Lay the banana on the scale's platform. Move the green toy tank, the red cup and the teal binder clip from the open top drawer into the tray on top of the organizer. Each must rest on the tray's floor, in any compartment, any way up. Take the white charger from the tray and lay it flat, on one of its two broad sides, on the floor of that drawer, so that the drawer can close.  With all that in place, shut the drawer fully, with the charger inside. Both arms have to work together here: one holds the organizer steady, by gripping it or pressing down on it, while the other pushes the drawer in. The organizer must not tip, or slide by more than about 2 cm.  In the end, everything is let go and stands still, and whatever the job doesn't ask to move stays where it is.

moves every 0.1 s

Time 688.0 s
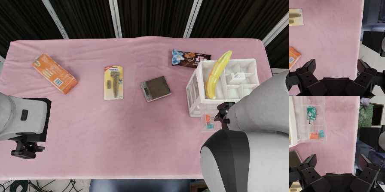C568 R555637273502600500500500400085e552552155 L429635277500600503502503400085e429552156

L512501505500497499463
L525501510501495499463
L548503519501489498467
L568505527501486496477
L582508533500483495487
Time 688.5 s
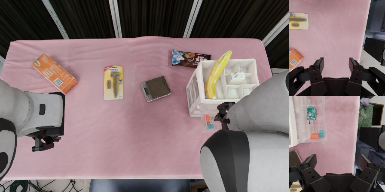C568 R555637273502600500500500400085e552552155 L441634281502600506511506401050e430551159

L588509537500481495500
L590510539499480495500
L590510540499479494500
L591511540499479494500
L591511541499479493500
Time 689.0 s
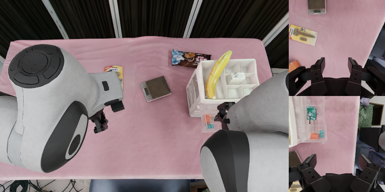C568 R555637273502600500500500400085e552552155 L472636292504599510534508406048e434546175

L592511541499479493500
L593511541499479493500
L593511541499479493500
L591511543499479494500
L590511544500479494500
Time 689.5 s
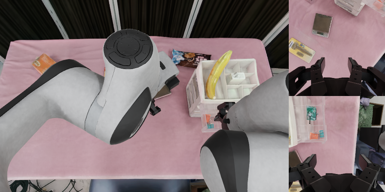C568 R555637273502600500500500400085e552552155 L505638303508599514556507418048e439545196

L590511545500479494500
L591511545500479494500
L593512545499480494500
L595513545499480494500
L595514544499479494500
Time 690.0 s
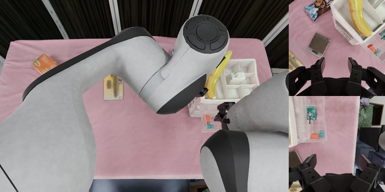C568 R555637273502600500500500400085e552552155 L536639316511597520575505434048e445551222

L589515542498480495500
L583514540498481496500
L566513535498484498500
L552511530499487499500
L532508522499491500500
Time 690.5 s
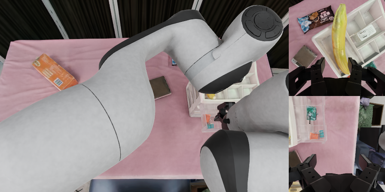C568 R555637273502600500500500400085e552552155 L562642325513597521586500449048e458565239

L517506516499494501500
L507504510499496501500
L502503507499497502500
L501503505500498502500
L501503503500498502500
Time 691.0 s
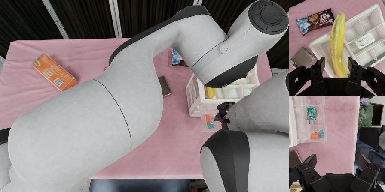C568 R555637273502600500500500400085e552552155 L564642328513597521587499451048e461569242

L502504502
L501504501
L501502501
hold
hold
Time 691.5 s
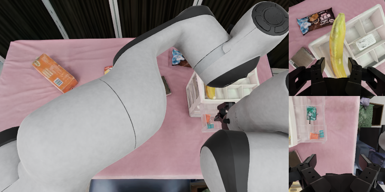C568 R555637273502600500500500400085e552552155 L565643329512597521588500452048e463570243

hold
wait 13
L500508500
L501516502500501501500
L502524504
L504530507
